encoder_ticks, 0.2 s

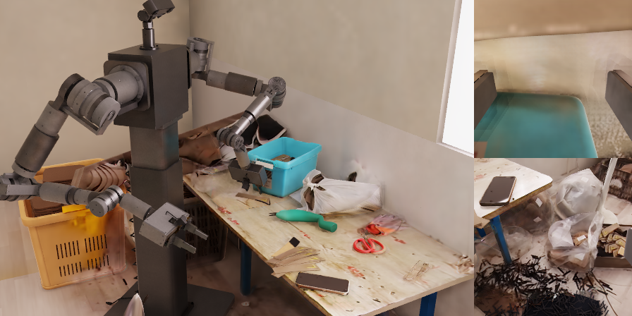R joints 60 -73 -76 -120 28 24 -8, 366 -426 160, 93 -1 -37, -1 -100 1, 80. L joints 11 81 43 -113 -67 83 -15, 297 311 18, 8 48 -87, -99 17 1, 59. Camera 947 -1675 927, -32 88 -34, 94 34 0
2730,1218,1188,688,2368,2324,1962,80,2177,2967,2542,763,1291,2995,1873,59

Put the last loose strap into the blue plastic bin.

2730,1218,1188,688,2368,2324,1962,79,2179,2977,2544,768,1296,2993,1874,58
